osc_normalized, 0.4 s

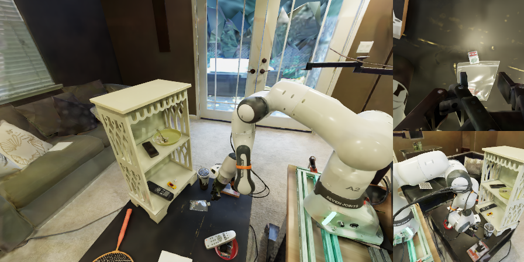R 485 -63 91, 31 15 -94, -42 91 0, 40. Camera 255 544 967, 40 -76 -52, -89 -44 -4

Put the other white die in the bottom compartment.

[0.065, 0.027, -0.248, 0.000, 0.008, 0.044, 0.07]
